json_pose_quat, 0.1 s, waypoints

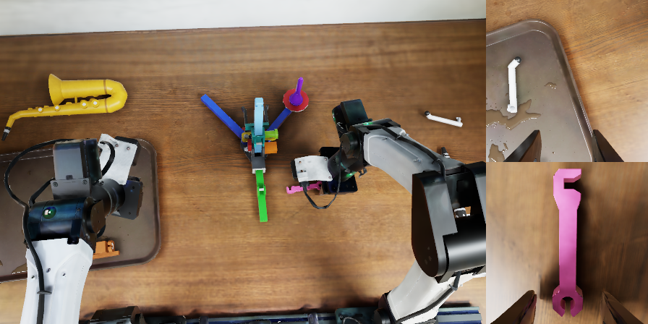R 304 -157 18, -3 25 -97, 100 9 0, 43. L 265 239 173, 47 -11 -87, -24 -97 0, 33. Camera 27 35 890, 36 -1 -93, -4 -100 0
{"right": {"position": [0.304, -0.157, 0.018], "rotation": [0.094, -0.669, -0.732, -0.084], "gripper": 0.043}, "left": {"position": [0.265, 0.239, 0.173], "rotation": [0.029, 0.961, -0.115, 0.249], "gripper": 0.033}}

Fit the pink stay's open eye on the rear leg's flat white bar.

{"right": {"position": [0.303, -0.157, 0.017], "rotation": [0.095, -0.666, -0.734, -0.086], "gripper": 0.007}, "left": {"position": [0.265, 0.240, 0.173], "rotation": [0.029, 0.961, -0.112, 0.252]}}
